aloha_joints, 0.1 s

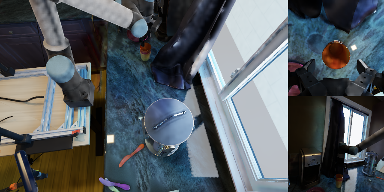R joints -162 -77 117 -130 -90 48, 426 280 174, 0 0 -100, -50 -87 0, 85. Camera 365 -475 892, 3 45 -89, 100 -7 -1
[-2.826, -1.352, 2.048, -2.266, -1.570, 0.840, 1.00]

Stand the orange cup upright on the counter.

[-2.826, -1.349, 2.049, -2.264, -1.571, 0.840, 1.00]
